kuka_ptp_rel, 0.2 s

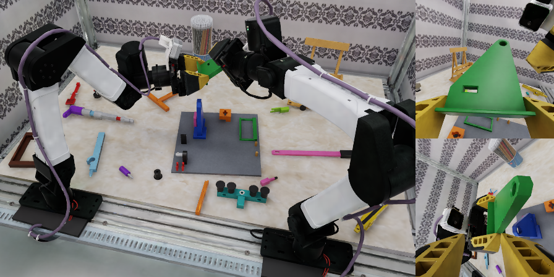R joints 39 68 57 -12 -6 57, 294 -42 286, 64 66 -39, 12 -59 -80, 41. L joints -22 99 40 65 45 -14, 340 14 219, 34 -94 6, -93 -32 17, 84. Camera -433 -181 755, 69 17 -70, 23 -97 -1

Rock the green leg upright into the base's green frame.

R: PTP_REL {A1 -0.10, A2 -0.18, A3 -0.22, A4 0.03, A5 -0.05, A6 -0.03}
R: GRIP(41.5)
L: PTP_REL {A1 -0.04, A2 0.27, A3 -0.12, A4 0.45, A5 0.06, A6 -0.11}
L: GRIP(42.7)
